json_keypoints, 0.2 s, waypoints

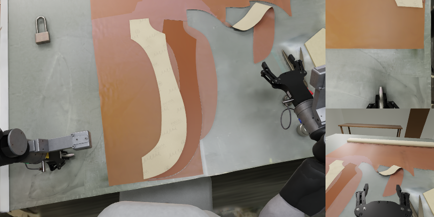R 466 -310 156, 92 28 -26, 29 -96 -1, 70. L 225 309 10, 3 -14 -99, -98 -20 0, 10. Camera 143 0 851, 27 1 -96, 1 -100 -1
{"right": {"points": [355.1, -343.2, 187.8, 453.1, -266.5, 156.7, 478.9, -353.2, 155.9]}, "left": {"points": [221.2, 325.9, 129.0, 210.1, 306.0, 10.2, 239.7, 312.1, 10.3]}}

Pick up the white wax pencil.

{"left": {"points": [220.3, 326.4, 127.1, 213.2, 307.5, 8.4, 232.8, 311.5, 8.2]}}
